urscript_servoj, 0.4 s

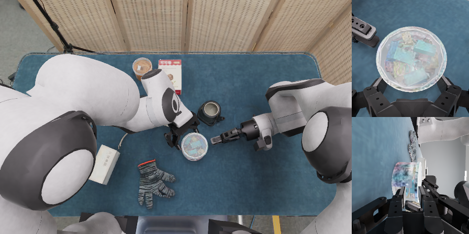R joints -12 38 -1 -124 54 91 59, 375 -129 53, -37 91 -21, -7 19 98, 23. L joints -1 24 -23 -135 -38 139 97, 368 -22 27, -38 -43 -82, -74 67 0, 85. Camera 154 1 858, 35 4 -94, 12 -99 0
servoj([-0.2077, 0.6712, -0.0169, -2.1699, 0.9398, 1.5938, 1.0282]) # right
rq_move(186) # right
servoj([-0.0191, 0.4217, -0.3993, -2.3509, -0.6556, 2.4213, 1.6843]) # left
rq_move(0) # left

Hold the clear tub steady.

servoj([-0.2069, 0.6576, -0.0163, -2.1790, 0.9407, 1.5965, 1.0305]) # right
rq_move(185) # right
servoj([-0.0191, 0.4217, -0.3993, -2.3520, -0.6559, 2.4231, 1.6843]) # left
rq_move(1) # left
